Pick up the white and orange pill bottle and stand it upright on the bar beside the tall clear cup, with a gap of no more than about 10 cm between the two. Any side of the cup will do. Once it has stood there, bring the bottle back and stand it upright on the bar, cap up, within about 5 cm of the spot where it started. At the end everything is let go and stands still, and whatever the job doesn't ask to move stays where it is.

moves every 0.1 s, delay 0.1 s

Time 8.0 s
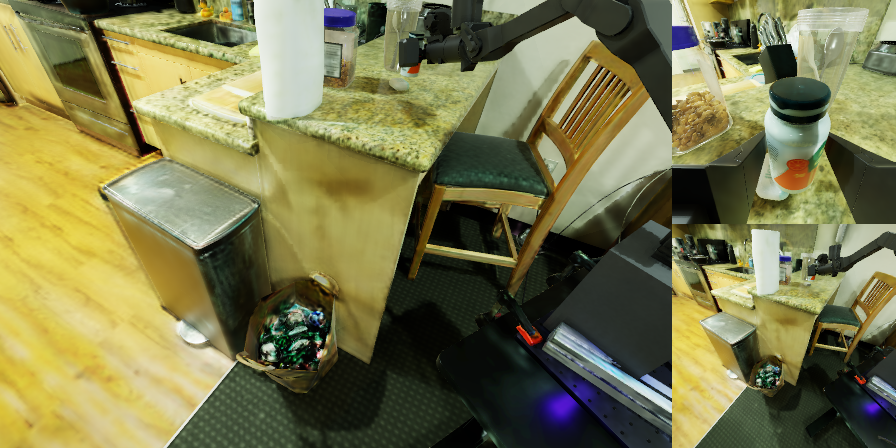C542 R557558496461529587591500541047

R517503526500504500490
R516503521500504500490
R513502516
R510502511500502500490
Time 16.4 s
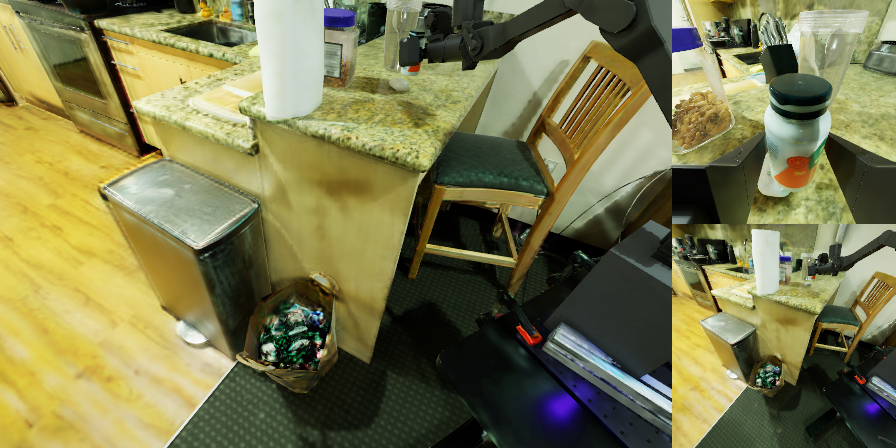C542 R553558487458530586590500544047

R485510456500495500490
R488510454500495500490
R490509453500494500490
R494509453499495500490
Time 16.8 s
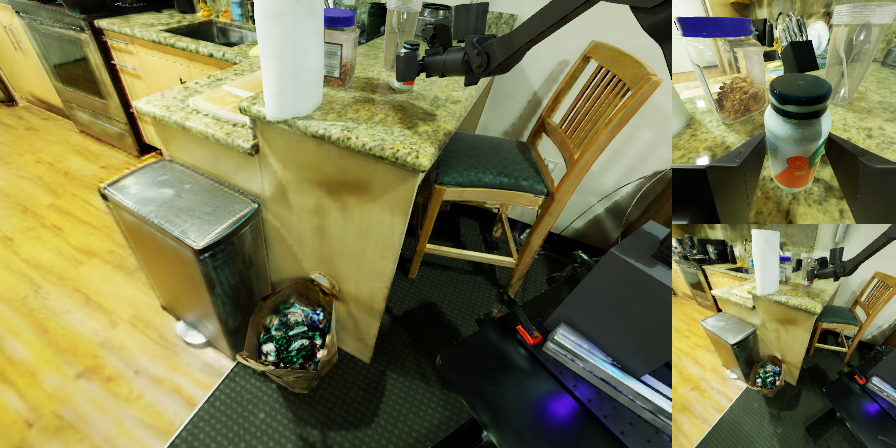C542 R548561469451530582586500551047

R497508454500495500490
R498508456500495500490
R499506460500496500490
R501506465500497500490
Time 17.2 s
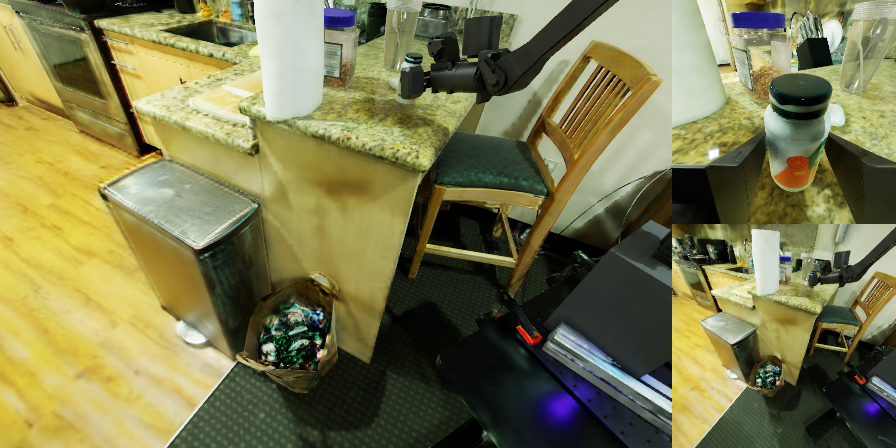C542 R547563451446529579582500557047

R502505471500497500490
R503504479
R502502488
R501500495
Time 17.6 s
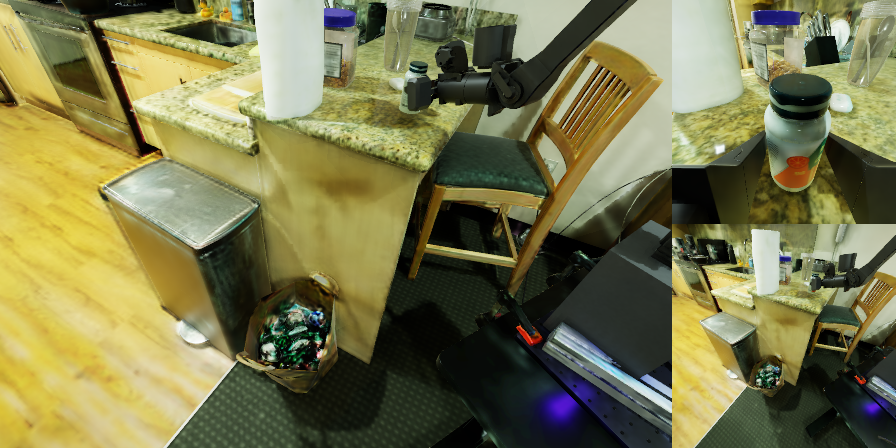C542 R548564443444529577581500559047

hold
hold
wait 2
R499503500
R500504500
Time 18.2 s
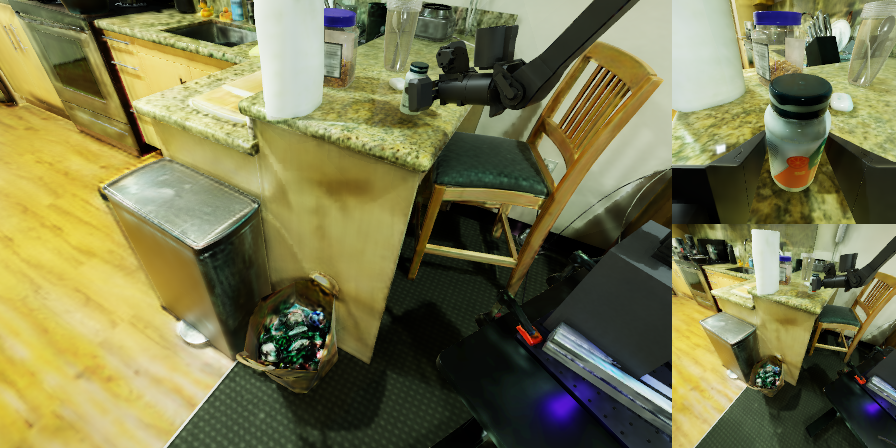C542 R548564442444529577581500559047

R500505500
R500505500
R500505500
R500504500
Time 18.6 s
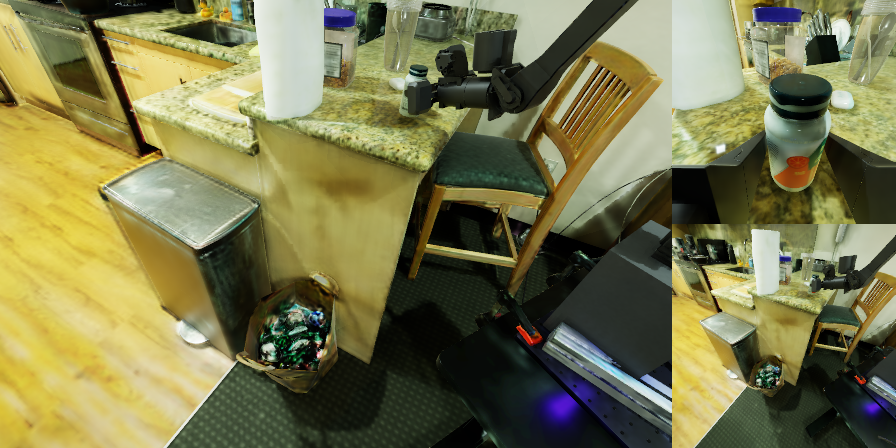C542 R548566442444529577581500559047

R500504500
R500504500
R500504500
R500504500
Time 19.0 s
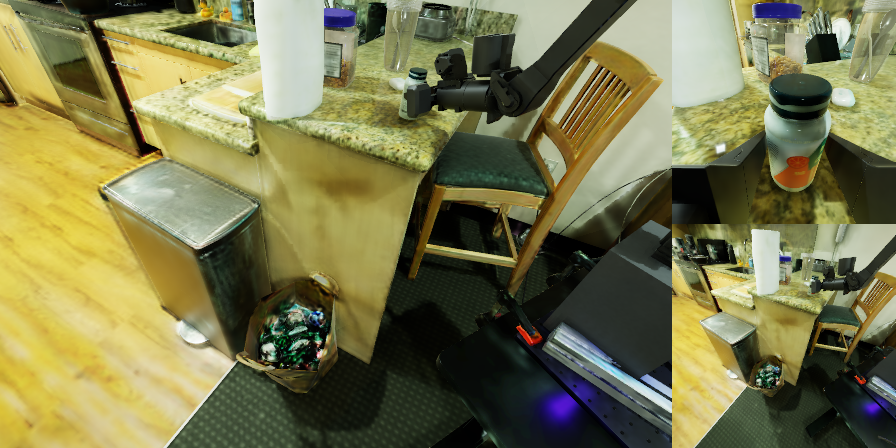C542 R548567442444529577581500559047

R500504500
R500503500500499500540
R500501500500499500540
R500501500500500499531
